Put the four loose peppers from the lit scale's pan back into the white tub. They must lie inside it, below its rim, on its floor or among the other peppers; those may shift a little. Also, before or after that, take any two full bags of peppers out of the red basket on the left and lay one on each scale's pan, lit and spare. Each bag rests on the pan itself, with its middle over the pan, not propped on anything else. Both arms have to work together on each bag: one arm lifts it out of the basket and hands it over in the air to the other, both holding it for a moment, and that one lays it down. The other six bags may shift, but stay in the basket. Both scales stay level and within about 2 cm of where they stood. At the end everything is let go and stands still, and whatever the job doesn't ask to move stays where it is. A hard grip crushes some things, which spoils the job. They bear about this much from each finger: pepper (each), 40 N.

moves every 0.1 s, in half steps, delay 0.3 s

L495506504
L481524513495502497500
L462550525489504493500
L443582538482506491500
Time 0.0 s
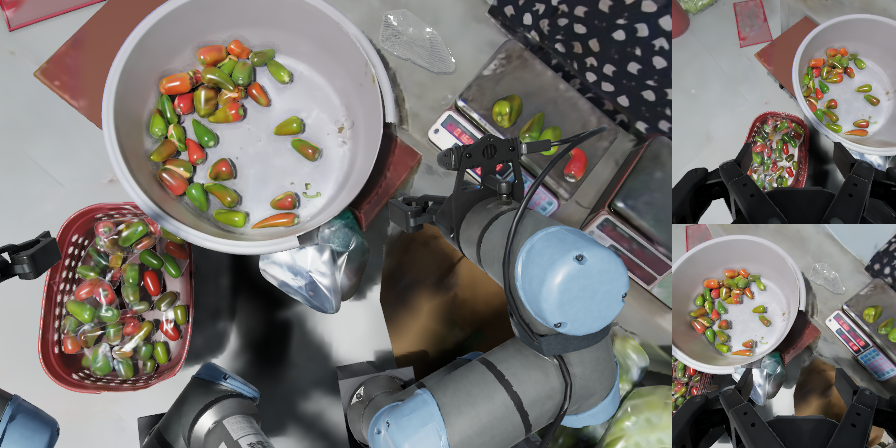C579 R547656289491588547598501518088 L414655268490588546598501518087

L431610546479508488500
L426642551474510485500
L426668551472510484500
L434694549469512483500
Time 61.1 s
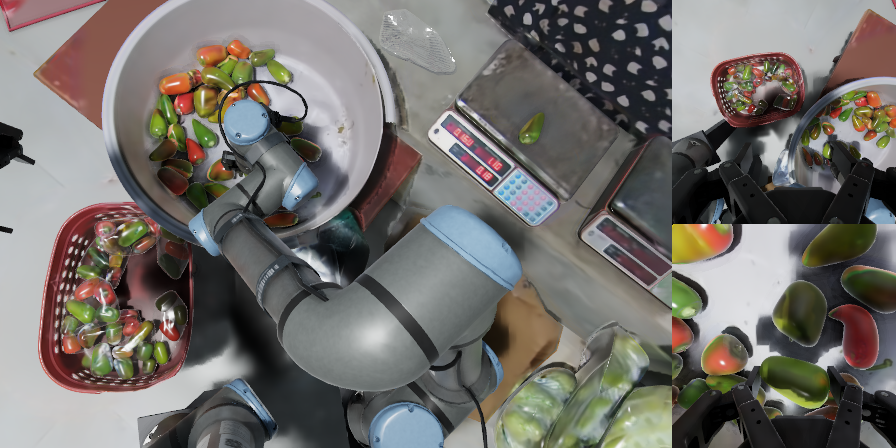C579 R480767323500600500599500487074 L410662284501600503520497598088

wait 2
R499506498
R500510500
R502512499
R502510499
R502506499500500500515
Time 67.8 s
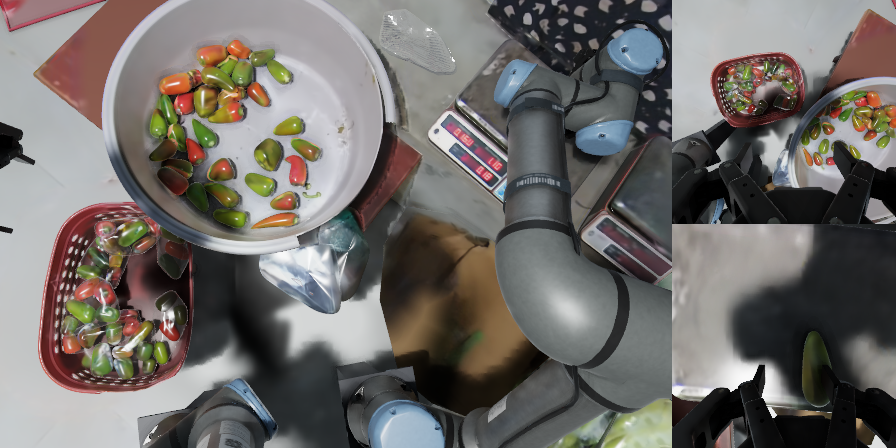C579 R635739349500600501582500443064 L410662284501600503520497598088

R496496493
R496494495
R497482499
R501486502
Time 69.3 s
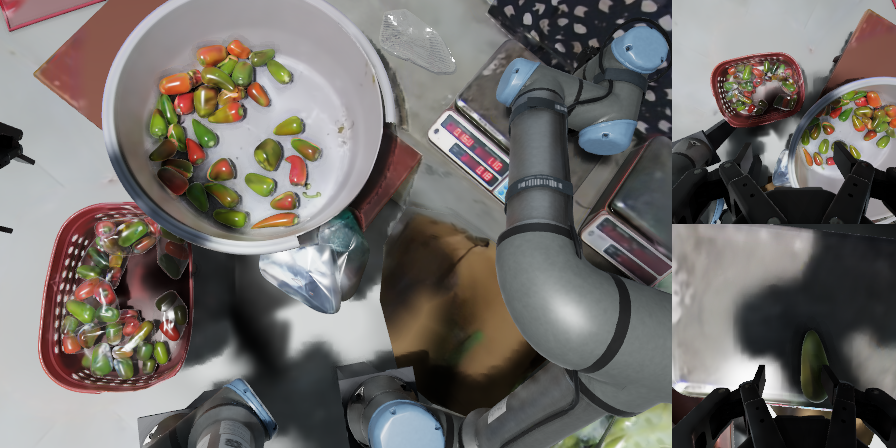C579 R635736348501600502582500443064 L410662284501600503520497598088

R519490481500488500500
R518490479498488501500
R512506486498492501500
R506520494
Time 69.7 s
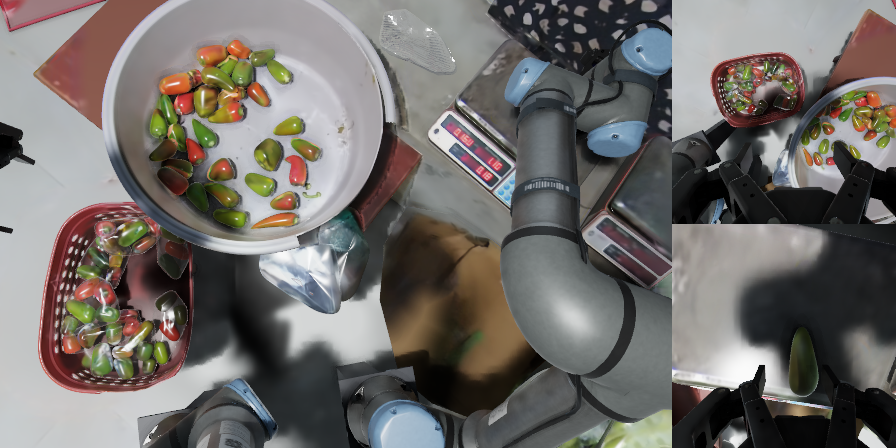C579 R638735345500600500587500450064 L410662284501600503520497598088

R502532499
R502536499
R502536499
R502534499
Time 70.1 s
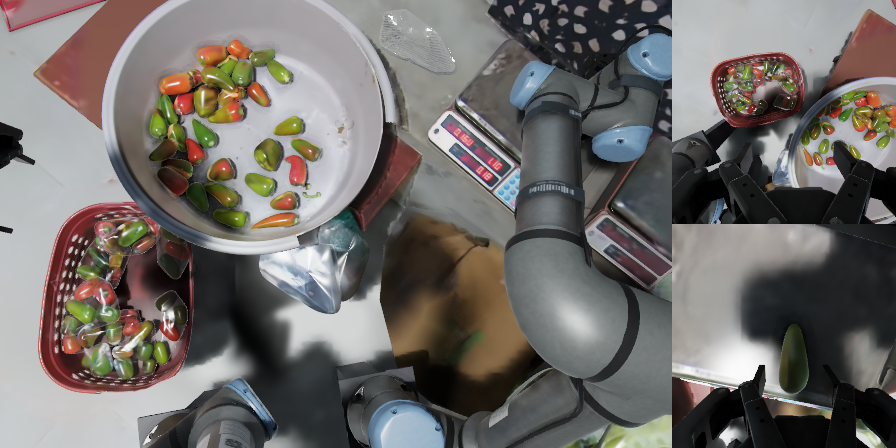C579 R639736343500600499589500454064 L410662284501600503520497598088

R501524497
R501518497
R502518499
R502514499500500500460
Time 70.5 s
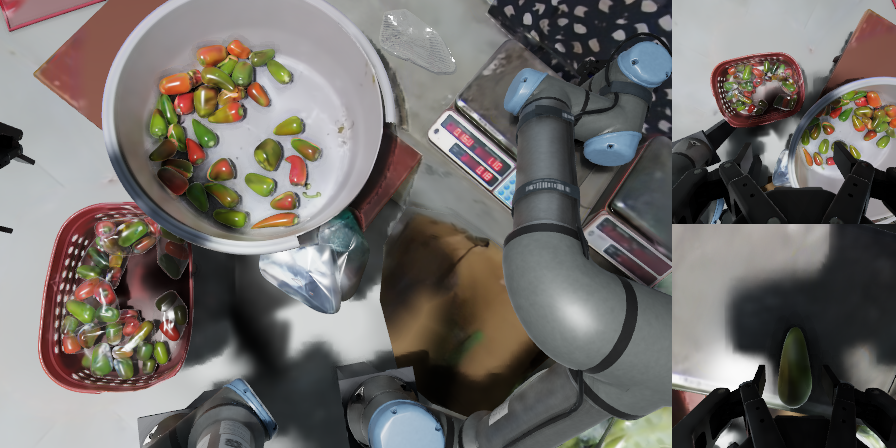C579 R639741343500600499589500454064 L410662284501600503520497598088

R502508499500500500460
R502504499500500500460
R500502500500500500460
R500502500500500500463
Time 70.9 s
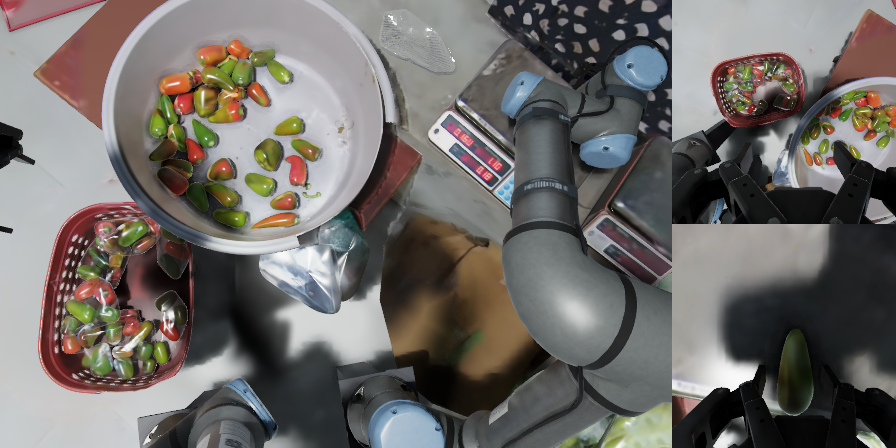C579 R640744343500600499589500454055 L410662284501600503520497598088

R500502500500500500463
R500502500500500500463
hold
hold
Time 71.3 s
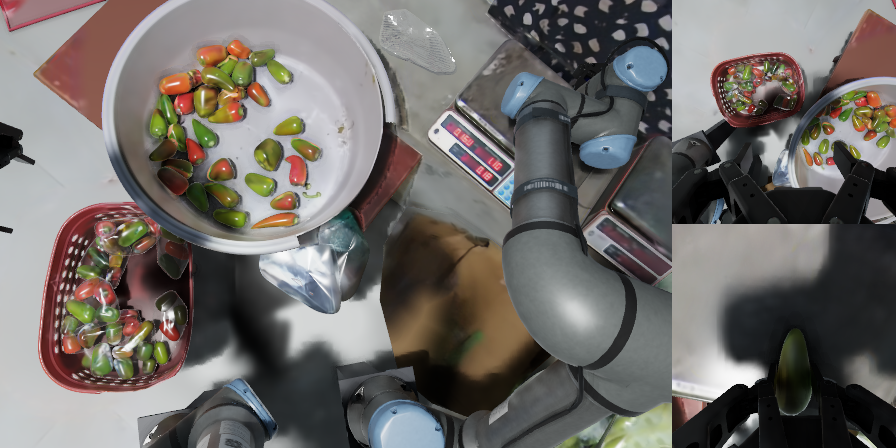C579 R640744343500600499589500454039 L410662284501600503520497598088

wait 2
R500490500
R500478500
R500478500
R501472502
R501468502
R501472502
R501472502
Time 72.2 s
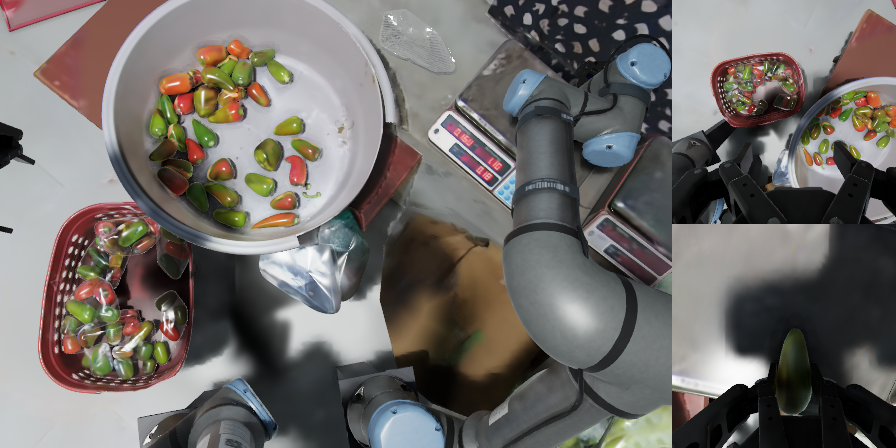C579 R639742343500600499589500454039 L410662284501600503520497598088

R501470502
R501472502
R501484502
R500494500
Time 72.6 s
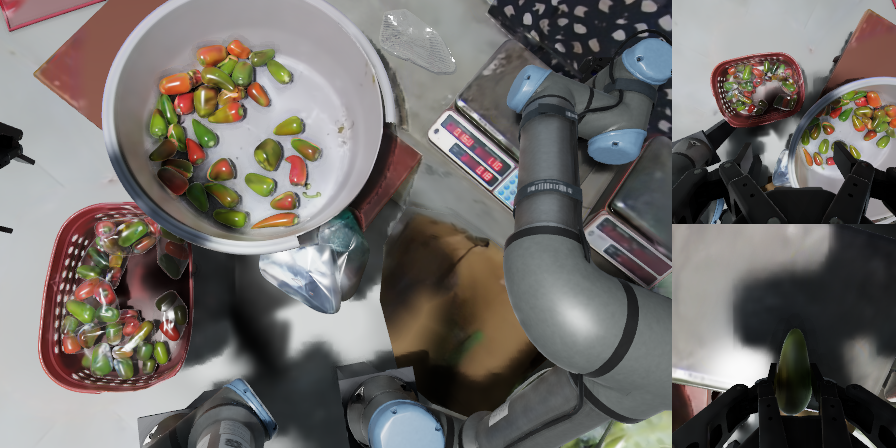C579 R640738343500600499589500454039 L410662284501600503520497598088

R500494500
R500496500
hold
hold
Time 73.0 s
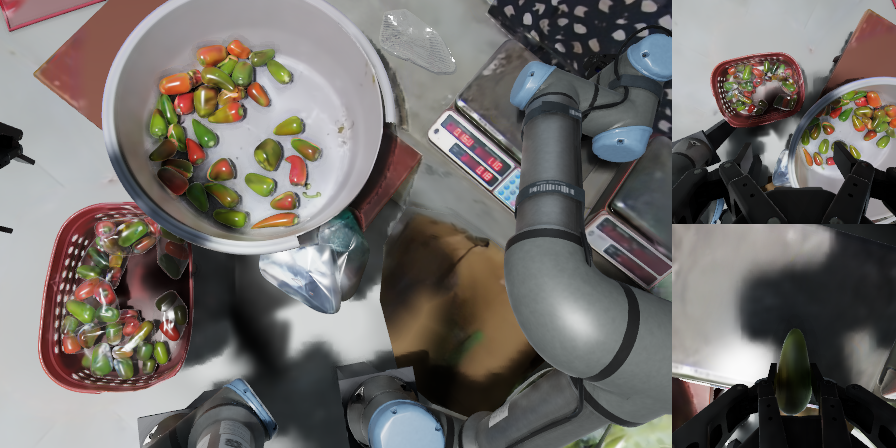C579 R640735343500600499589500454039 L410662284501600503520497598088

hold
R487496511
R446488541500502500490
R384474582500504500490
R319462614500508500490
R266454627500508500490
R220448623500510500490
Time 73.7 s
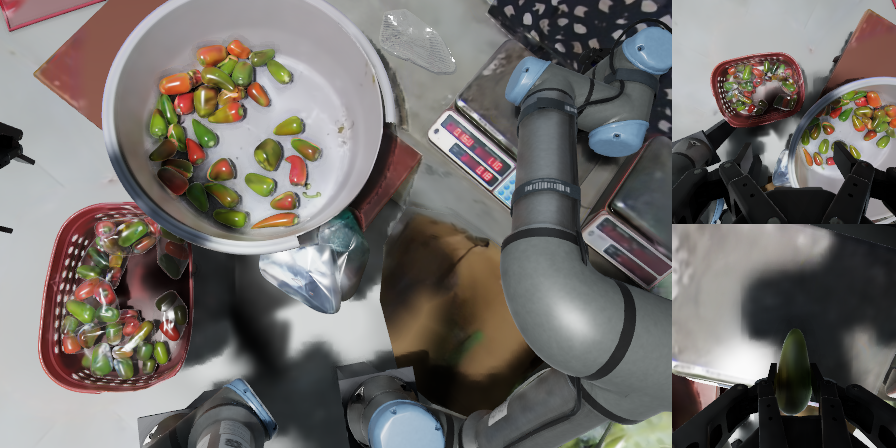C579 R634733347500600499588500453039 L410662284501600503520497598088

R311468577
R295466561500506500490
R258458552500508500490
R287464543500506500490
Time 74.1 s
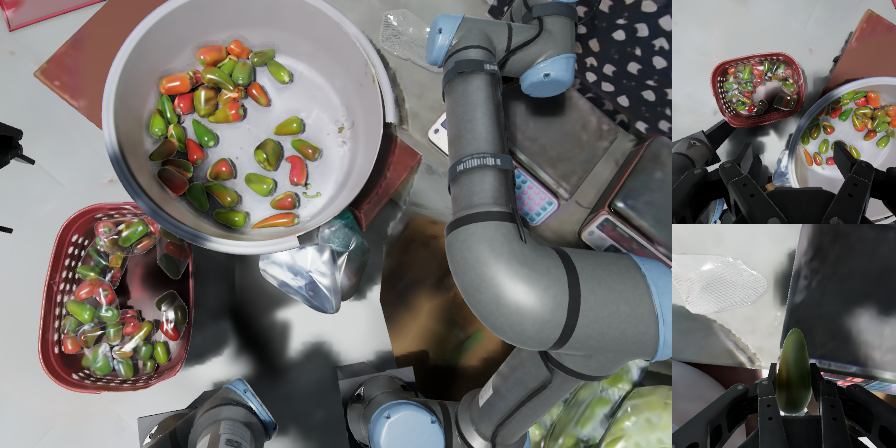C579 R592724369500600500586500449039 L410662284501600503520497598088

R299468522499506498490
R286464509499506498490
R233454501500508500490
R298466488500506500490
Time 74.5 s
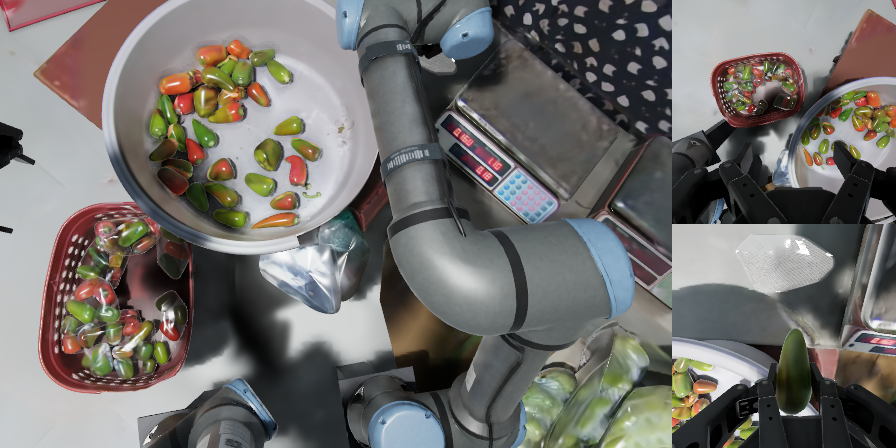C579 R555717377500600500583500445039 L410662284501600503520497598088

R374482487
R443494493
R487502498
hold
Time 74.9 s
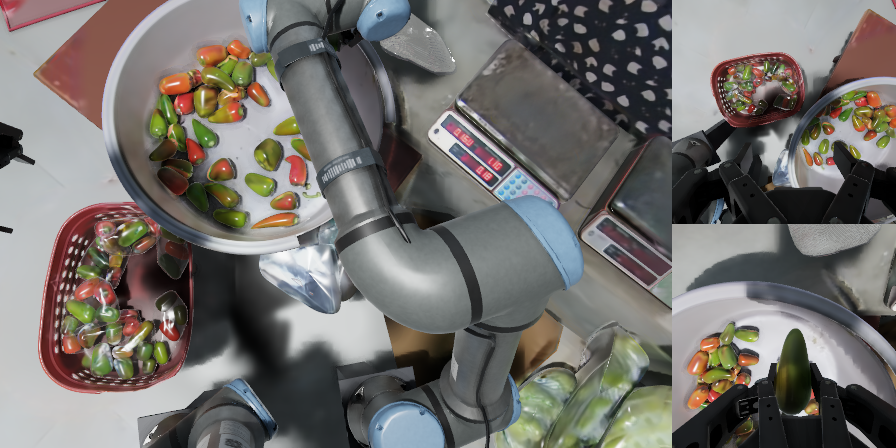C579 R515710377500600500581500442039 L410662284501600503520497598088

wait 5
R493518504
R478564509
R460626513500502500490
R448678509
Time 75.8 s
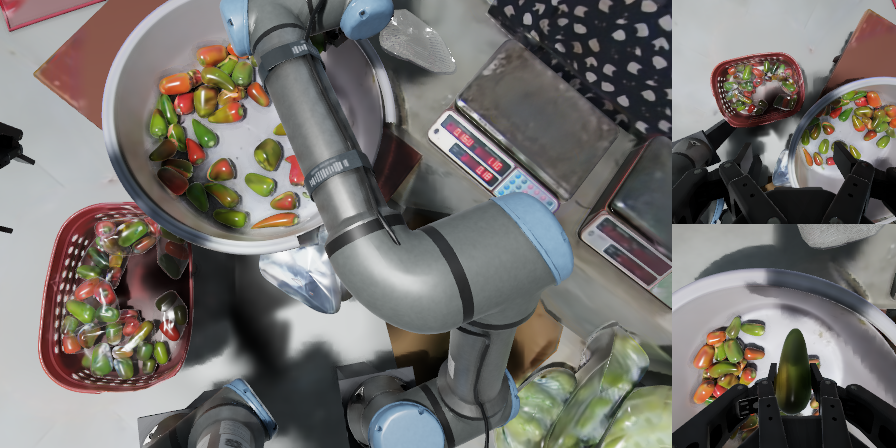C579 R511710376500600500581500442039 L410662284501600503520497598088

R445706499
R447714486500502500490
R456698476
R468660473
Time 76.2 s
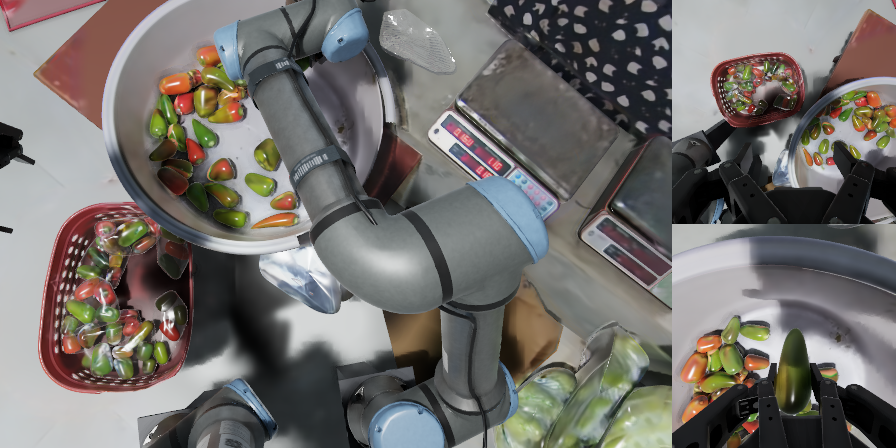C579 R504734378500600500581500441039 L410662284501600503520497598088

R481602479
R490546489
R497510497
hold
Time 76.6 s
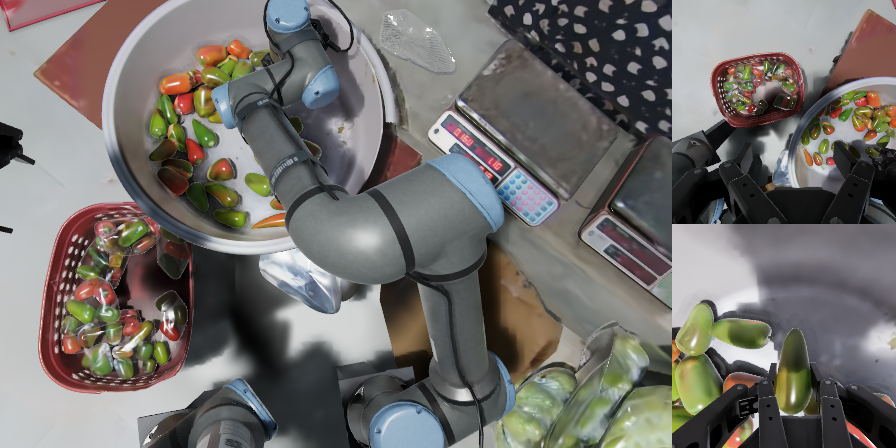C579 R496767374500600500580500440039 L410662284501600503520497598088

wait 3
R500504500
R500510500
R500512500
R502512499
R502506499500500500518
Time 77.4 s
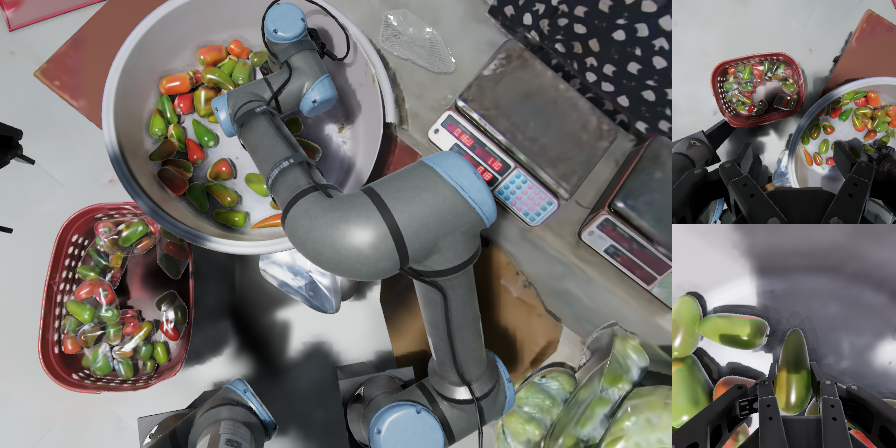C579 R495771373500600500580500440039 L410662284501600503520497598088

R502504499500500500518
R500500500500500500518
R500500500500500500513
R500488500
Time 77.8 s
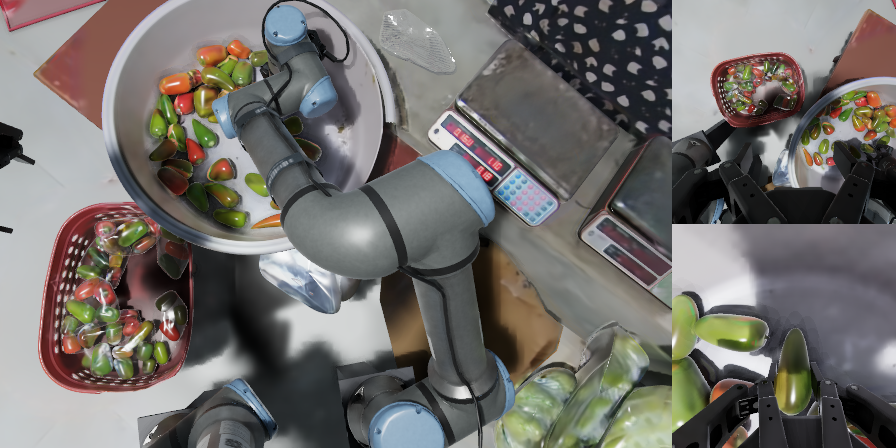C579 R495773373500600500580500440041 L410662284501600503520497598088

R500476500
R500476500
R501474502
R501470502
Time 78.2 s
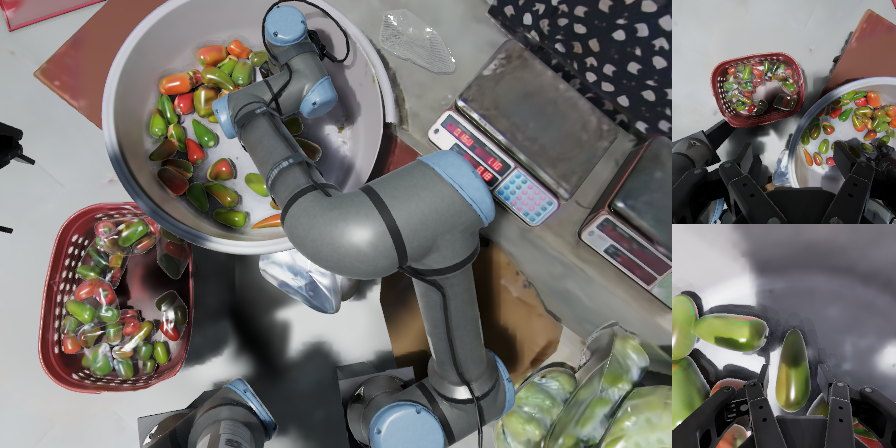C579 R495772373500600500580500440056 L410662284501600503520497598088

R499474503
R499474503500500500532
R501472502500500500532
R501474502500500500532
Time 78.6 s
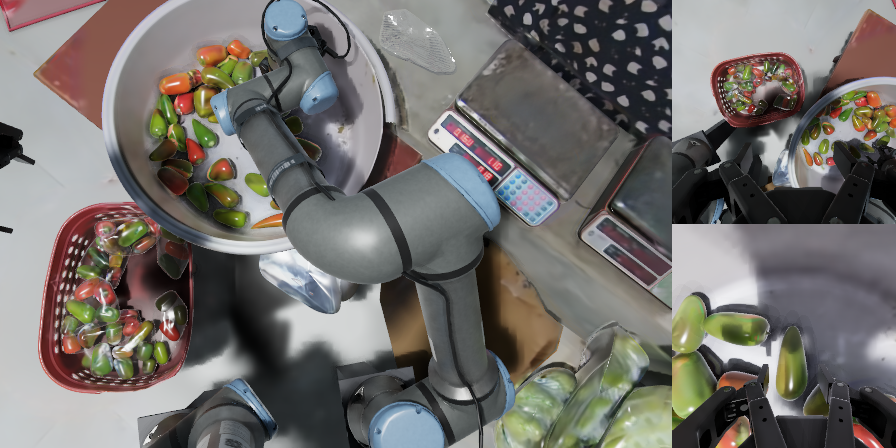C579 R496768373500600500580500440056 L410662284501600503520497598088

R501486502500500500519
R501496502500502500507
hold
hold
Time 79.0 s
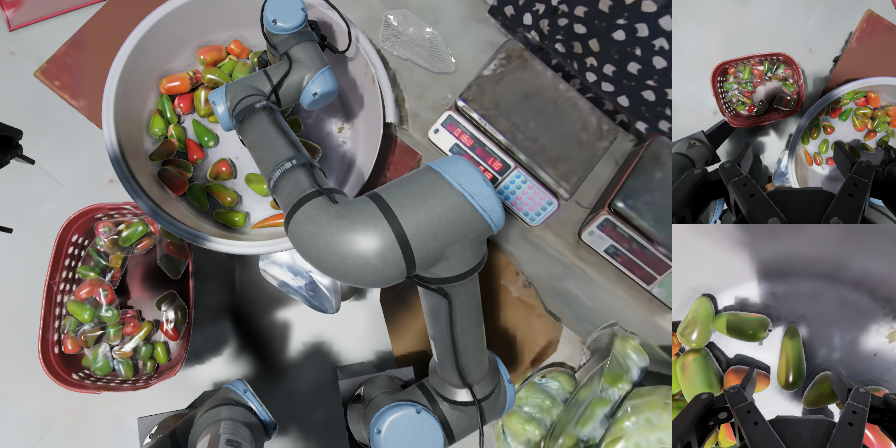C579 R495764373500600500580499440085 L410662284501600503520497598088

hold
R499486496500496500500
R494458483500484500500
R488418462500468500500
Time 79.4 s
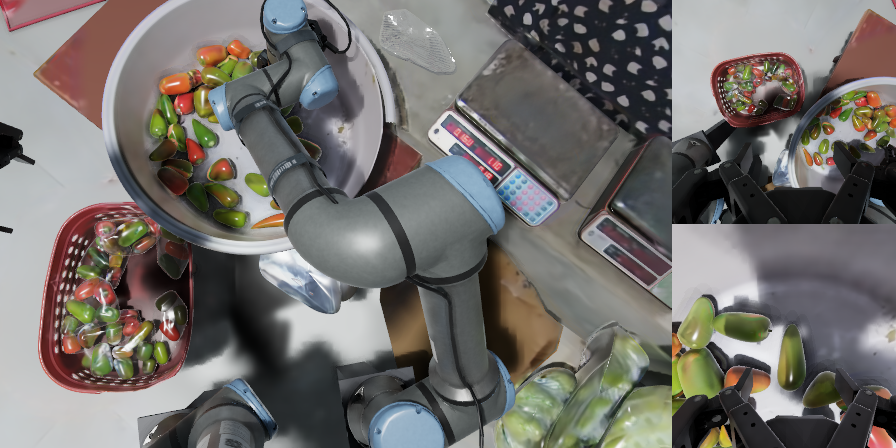C579 R495764373501600500580499440088 L410662284501600503520497598088

R482384439500454500500
R483360421500444500500
R486348406500438500500
R493346395500434500500
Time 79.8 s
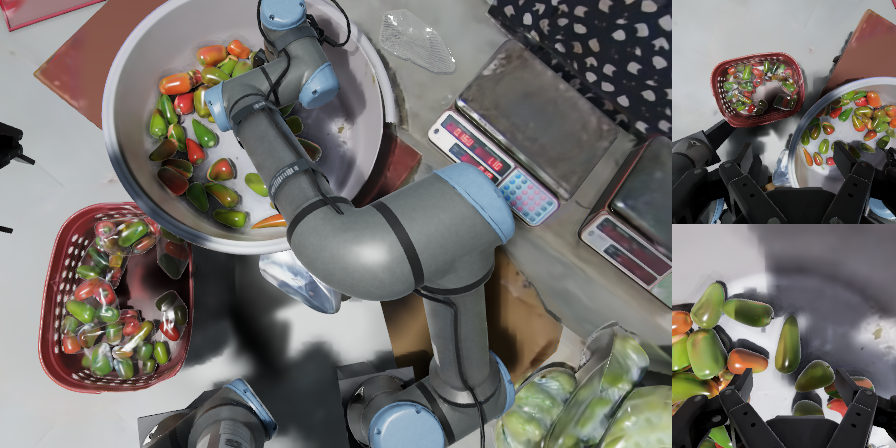C579 R494754369501600500587499451088 L410662284501600503520497598088

R500356391500434500500
R505372393500438500500
R509394405500446500500
R511422423500458500500
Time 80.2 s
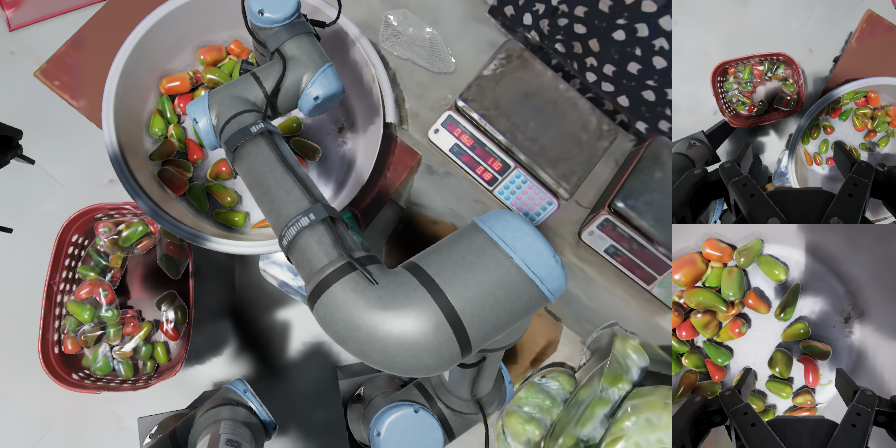C579 R492727352501600500599499488088 L410662284501600503520497598088

R508454449500474500500
R503480476498488501500
R500496494
hold
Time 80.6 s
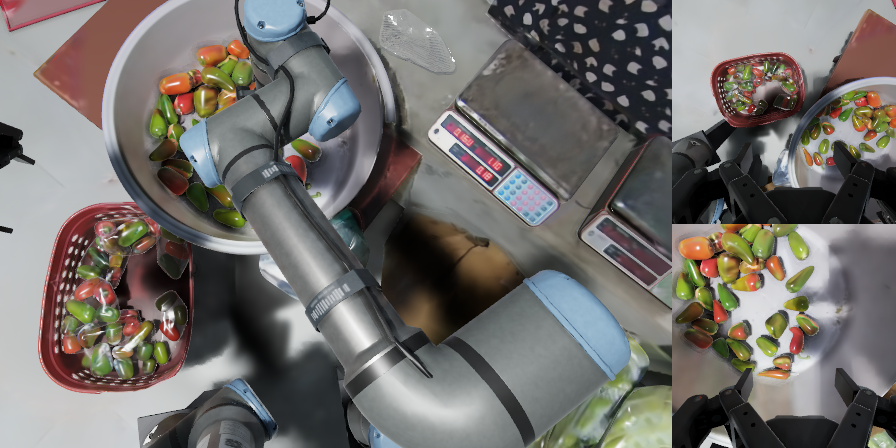C579 R494708336500600500598499521088 L410662284501600503520497598088

hold
hold
hold
hold
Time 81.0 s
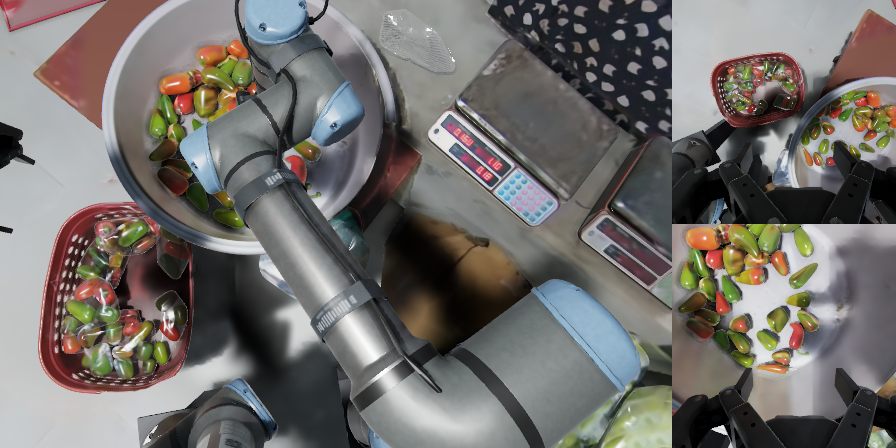C579 R494707334500600500597500524088 L410662284501600503520497598088

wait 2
L496506501
L488520508501504502500
L475546519499508503500
L461572528496512506500
L452598533494514506500
L445618533494518508500
L444638533494522508500
L442652528492524509500
